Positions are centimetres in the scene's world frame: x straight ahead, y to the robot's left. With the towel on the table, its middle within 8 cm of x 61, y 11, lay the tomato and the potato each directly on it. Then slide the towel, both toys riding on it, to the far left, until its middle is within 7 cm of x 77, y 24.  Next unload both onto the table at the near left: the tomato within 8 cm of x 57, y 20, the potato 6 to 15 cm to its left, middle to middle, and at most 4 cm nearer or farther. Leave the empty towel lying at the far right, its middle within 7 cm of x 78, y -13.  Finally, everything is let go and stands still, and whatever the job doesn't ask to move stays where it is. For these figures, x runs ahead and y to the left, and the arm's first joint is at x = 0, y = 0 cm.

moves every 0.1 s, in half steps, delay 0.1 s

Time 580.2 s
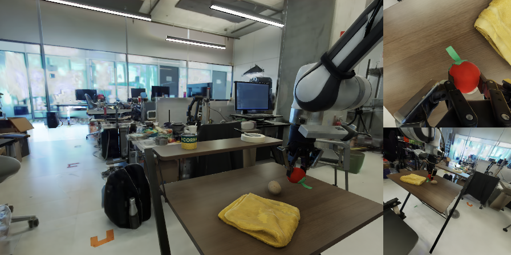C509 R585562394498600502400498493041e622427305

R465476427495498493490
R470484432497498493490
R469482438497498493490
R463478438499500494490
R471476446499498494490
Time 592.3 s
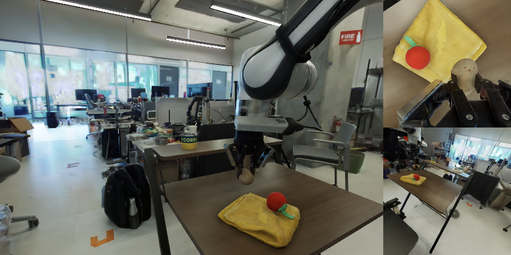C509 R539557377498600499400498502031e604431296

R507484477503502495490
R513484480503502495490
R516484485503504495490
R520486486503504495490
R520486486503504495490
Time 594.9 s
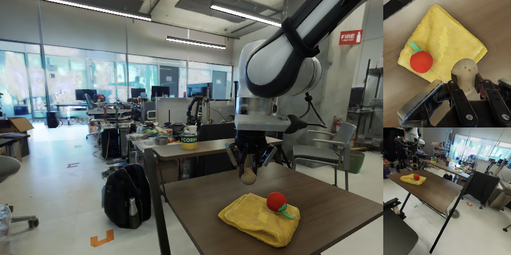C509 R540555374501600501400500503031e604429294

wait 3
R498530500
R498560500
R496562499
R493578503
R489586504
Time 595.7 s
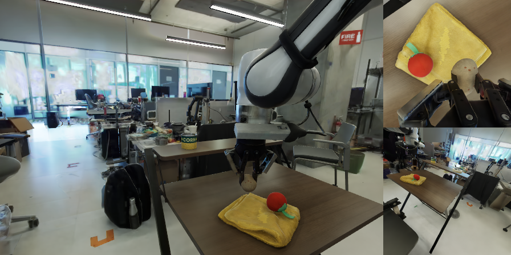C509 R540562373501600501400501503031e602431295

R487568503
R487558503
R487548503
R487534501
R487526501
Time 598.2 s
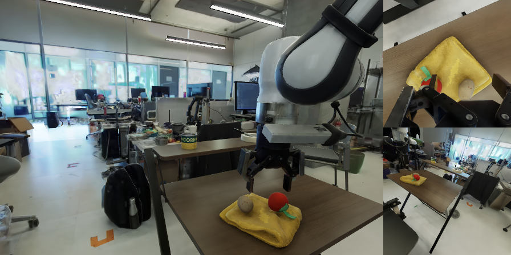C509 R547558356500600499400500491090e608418288

R522480464500492500500
R520482467500492500500
R516482473500492500500
R513484478502494500500
R512484482
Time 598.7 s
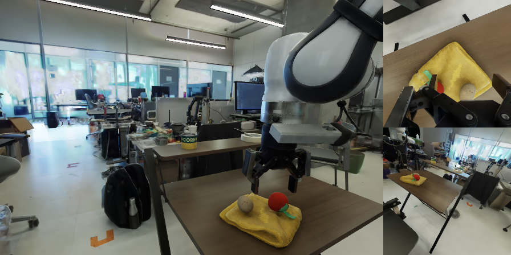C509 R549557353500600499401500489090e609416287

R510486484
R510486484
R509486486
R507488489
R503492495
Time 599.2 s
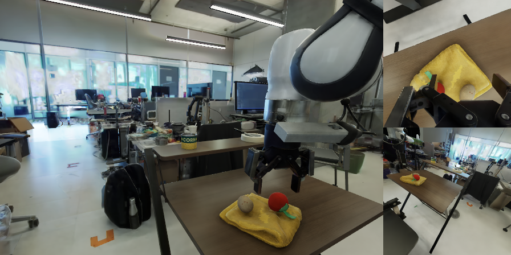C509 R550556351500600500401500488090e610414285

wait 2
R500506502
R497506503
R497506503
R497504503
R497504503
R497504503
R497504503
R497504503
R498534502
R500564502500502500500
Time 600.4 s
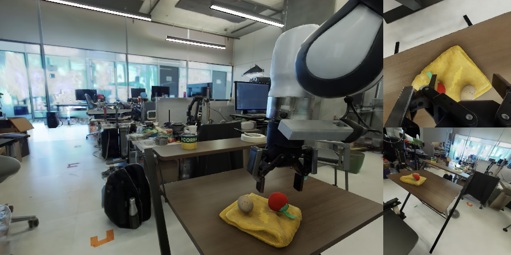C509 R551555350500600500401500487090e611414285

R500590500498504498500
R500578500
R495582503
R493582505500508502500
R491588504500508502500
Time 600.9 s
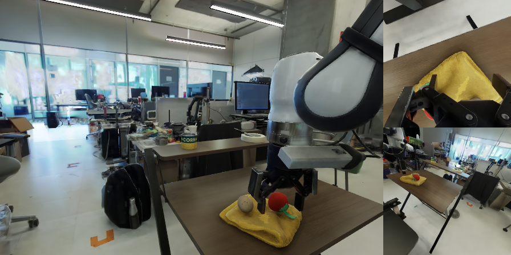C509 R552569349501600500401501487090e607420289

R491570502500508502500
R491560504500510502500
R488548506500510502500
R488536506498508502500
R489528504498508502500
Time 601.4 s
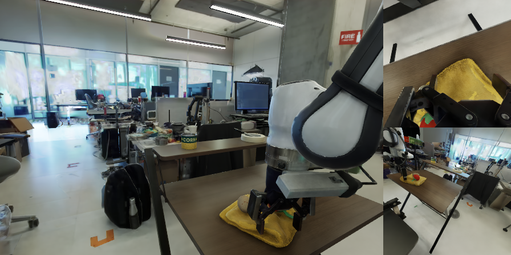C509 R552581349501600501401501487090e602428292

R489518504497508503460
R489510504499508504460
R491506502497508503460
R493502503497508503460
R493500503498508502460
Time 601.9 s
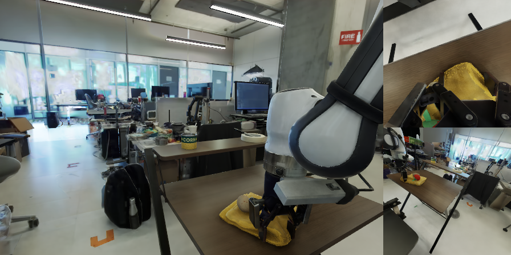C509 R552584350501600501401501487063e601431293

R494500501498508502460
R496502499498506502460
R498502498498504502460
R490498506498504500460
R482494515498502500460
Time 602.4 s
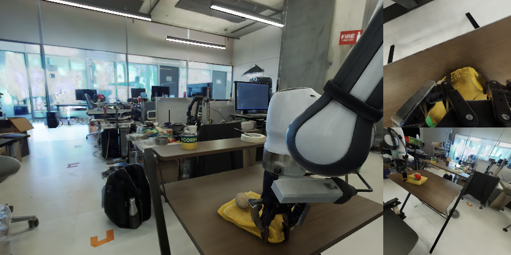C509 R551584350500600500400500490048e601431294

R467494529498494498490
R454494539498486498490
R446498547500478498490
R443500553500472498490
R444504557500470498490
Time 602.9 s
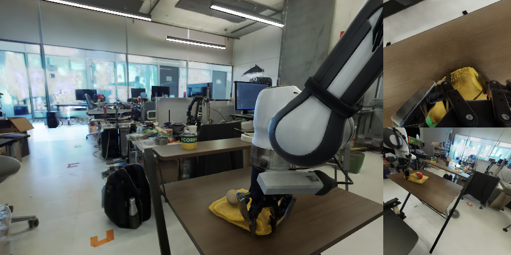C509 R544582355499600500401499487048e600434295

R444506559500470498490
R443506561501468496490
R443506561501468496490
R449504554501474496490
R454504549501482496490
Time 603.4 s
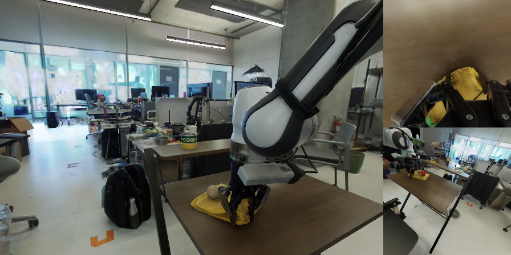C509 R533582364499600499404499474048e598443299

R470504534503486497533
R483502523503490497533
R493502513501490496533
R500498508501490496524
R503450505501490496515
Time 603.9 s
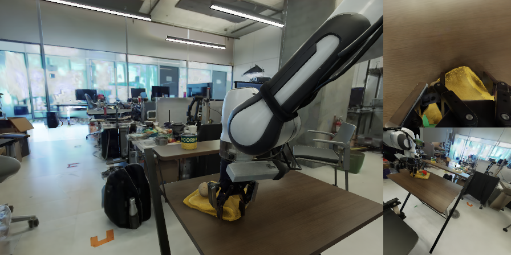C509 R528583369498600499404498471070e597449300

R505404505501490496506
R509364514503494497500
R515340524
R528362541507500497500
R539398556509504498500
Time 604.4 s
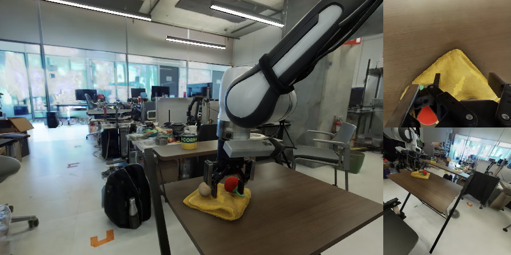C509 R526567374497600501405498470080e599443299

R546436561511506496500
R543468546509504496500
R534480542509504496500
R522480540511502496500
R515478542511502496500
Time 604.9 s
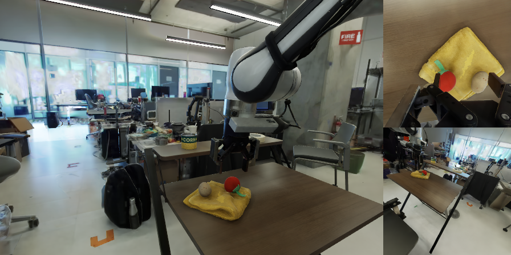C509 R531557384497600505403498474080e603438300

R512478539511502498500
R510482537511502498500
R511488531509502498500
R510490529509502498500
R508492526509502498500
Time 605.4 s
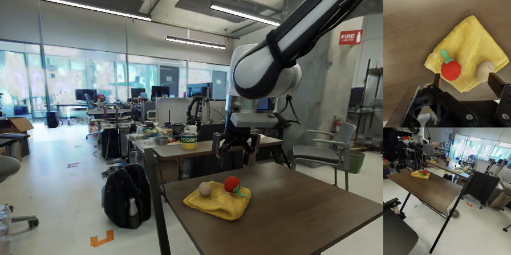C509 R533554390496600508403498476080e604438301

R506492528509502498500
R504494528509502498500
R503496523509502498500
R502498517507500497500
R501498513507500497500
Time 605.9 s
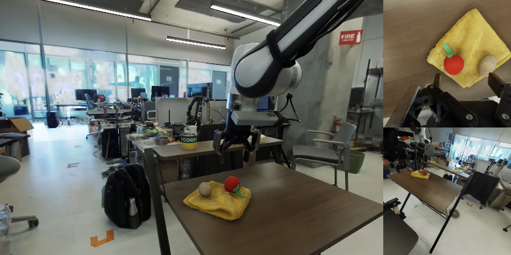C509 R534553393496599509403498477080e604438301

R502498511507500497500
R502498511507500497500
R502498511507500497500
R502498509505500497500
R501498504
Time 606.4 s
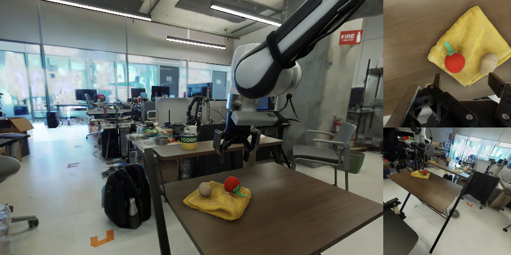C509 R534553394496599511403499477080e604439301

hold
hold
hold
hold
hold
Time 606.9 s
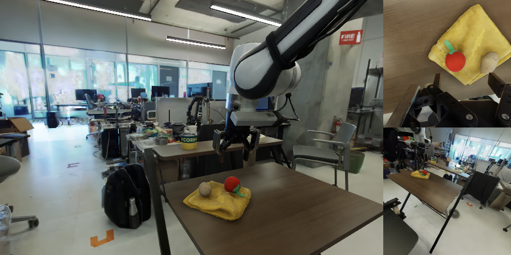C509 R534553394497599512403500477080e603439301

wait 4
R501530504
R502560511
R501566515
R501580521
R501586525
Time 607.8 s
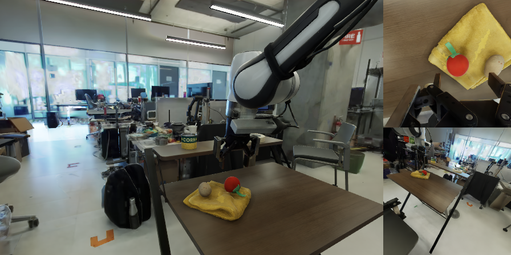C509 R535559395498599512403501477080e602443302

R499572522
R498560520
R494550517
R493534515502500502460
R493524511502500502460
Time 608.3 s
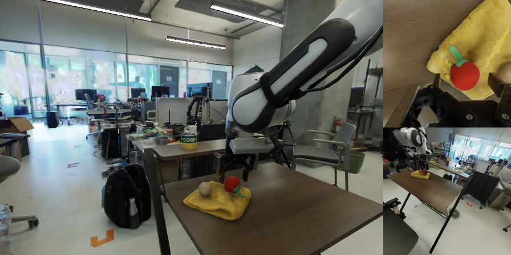C509 R536572397498599512403501477079e601453305

R494514509502500502460
R496508507500500502460
R499502506500500502460
R499500504500500502460
R502500502500500502460
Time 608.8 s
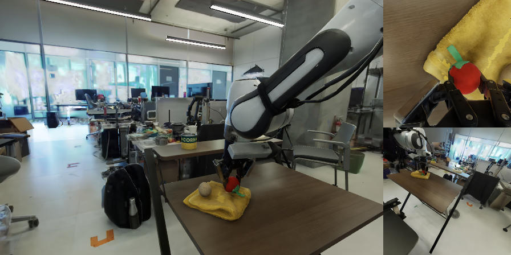C509 R535575398498599513403501477041e601456306

R502498502500500502460
R502468498500500502460
R504438493
R503410484
R507388477
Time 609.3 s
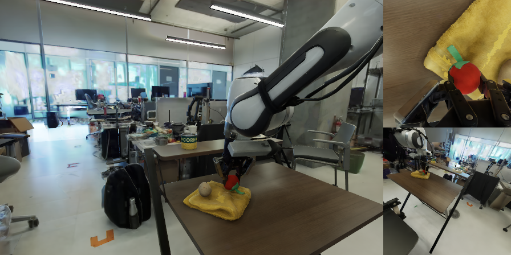C509 R534571400496599515403500477041e601454305

R513410470
R517440463493500496490
R519470461493498494490
R517490463493498494490
R516496467493498494490
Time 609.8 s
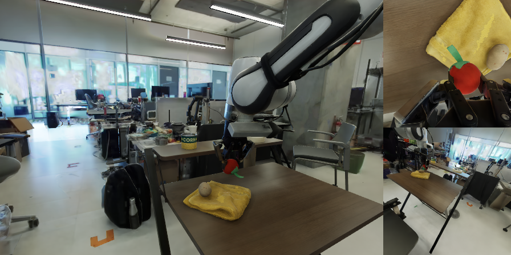C509 R533560401495599516403499478041e602447304

R515494471495498497490
R512490476495500497490
R510490482
R507492489
R503496495
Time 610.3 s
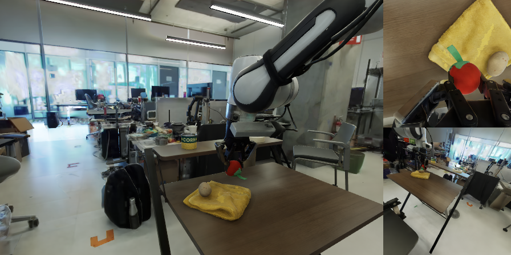C509 R535559397497599513403500478041e603444303

hold
R500506502
R497506503
R497504505
R495504505
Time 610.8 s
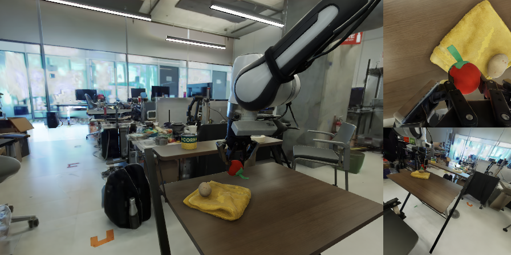C509 R536559396498599512403501478041e603442302

R495502505
R495502505
R495502505
R495502505
R505506479
R515508450
R524510428
R534504405
R542496395
R546488394
R551486392
